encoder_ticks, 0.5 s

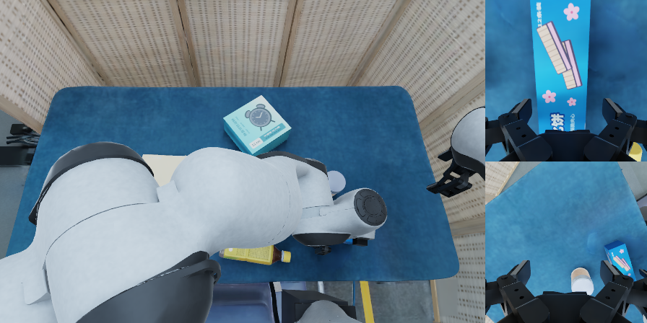R joints -15 -21 -13 -142 -5 122 50, 375 -451 278, 0 0 -100, -87 49 0, 85. L joints -26 28 -33 -126 29 146 -30, 264 -226 46, 0 2 -100, -99 11 0, 85. Camera 154 5 838, 37 0 -93, 5 -100 2
1879,1810,1903,429,1987,3435,2618,85,1748,2369,1668,616,2374,3705,1712,85

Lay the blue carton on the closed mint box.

1879,1810,1903,429,1987,3435,2618,85,1734,2400,1683,638,2392,3721,1702,46
